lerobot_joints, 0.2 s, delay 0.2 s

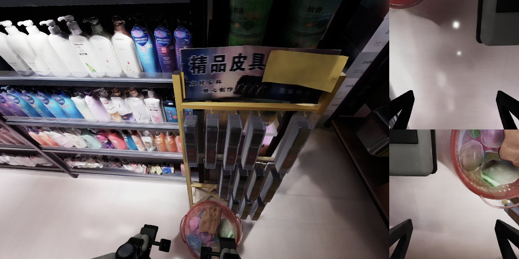R joints -55 72 -75 -142 -6 59 -58, 341 -171 558, -1 1 -100, 100 1 -1, 89. L joints -54 72 -74 -142 -7 57 -58, 349 172 559, 0 -1 -100, -100 3 0, 90. Torso joints 280. Base. Camera 270 -83 1511, 63 11 -77, 13 -99 -4
{"right_j1.pos": -54.9, "right_j2.pos": 72.2, "right_j3.pos": -75.4, "right_j4.pos": -142.4, "right_j5.pos": -5.9, "right_j6.pos": 59.0, "right_j7.pos": -57.7, "right_grip.pos": 99, "left_j1.pos": -54.4, "left_j2.pos": 72.3, "left_j3.pos": -74.3, "left_j4.pos": -141.7, "left_j5.pos": -6.8, "left_j6.pos": 57.3, "left_j7.pos": -58.2, "left_grip.pos": 100, "t1.pos": 280.0, "forward.pos": 0.0, "left.pos": 0.0, "turn_left.pos": 0.0}

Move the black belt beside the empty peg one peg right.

{"right_j1.pos": -54.9, "right_j2.pos": 72.2, "right_j3.pos": -75.4, "right_j4.pos": -142.4, "right_j5.pos": -5.9, "right_j6.pos": 59.0, "right_j7.pos": -57.7, "right_grip.pos": 99, "left_j1.pos": -54.4, "left_j2.pos": 72.3, "left_j3.pos": -74.3, "left_j4.pos": -141.7, "left_j5.pos": -6.8, "left_j6.pos": 57.3, "left_j7.pos": -58.2, "left_grip.pos": 100, "t1.pos": 280.0, "forward.pos": 1.2, "left.pos": 8.7, "turn_left.pos": 0.0}
